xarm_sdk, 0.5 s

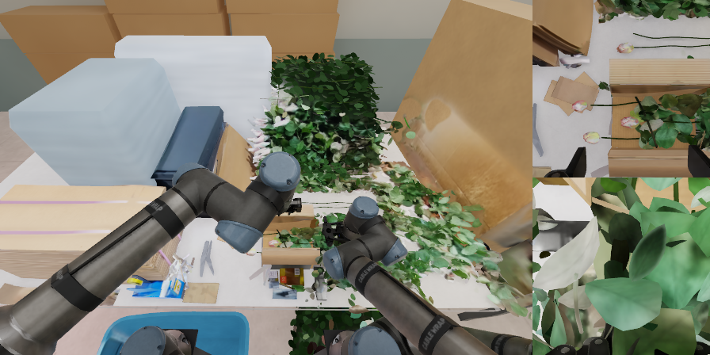R 328 -314 102, 0 0 -100, 100 0 0, 27. L 332 -45 374, 34 1 -94, 1 -100 0, 87. Camera -54 -23 947, 68 1 -73, 1 -100 0
right.set_servo_cartesian([328.1, -314.5, 101.8, 179.8, 0.2, 89.9])
right.set_gripper_position(259)
left.set_servo_cartesian([332.1, -44.6, 374.1, -179.8, -19.7, 0.8])
left.set_gripper_position(843)

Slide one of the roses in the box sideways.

right.set_servo_cartesian([328.0, -314.5, 100.2, 179.8, 0.3, 90.0])
right.set_gripper_position(41)
left.set_servo_cartesian([332.3, -44.7, 374.2, -179.8, -19.7, 0.8])
left.set_gripper_position(850)
